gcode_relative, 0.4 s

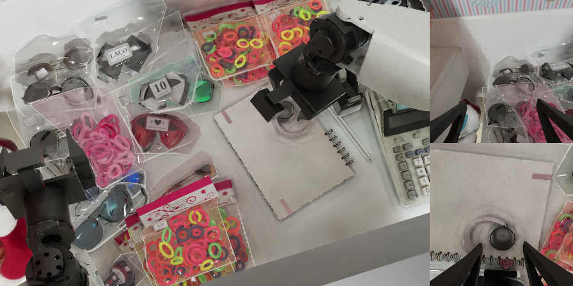R 438 -138 44, -9 25 -97, 93 36 1, 52. L 452 254 145, 94 1 -34, -1 -100 -4, 89. Camera 163 75 982, 25 -8 -96, -29 -96 0

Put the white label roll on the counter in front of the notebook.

T1 G91 G1 X0.0 Y1.9 Z-9.1 A0.0 B0.0 C0.0 S51.6
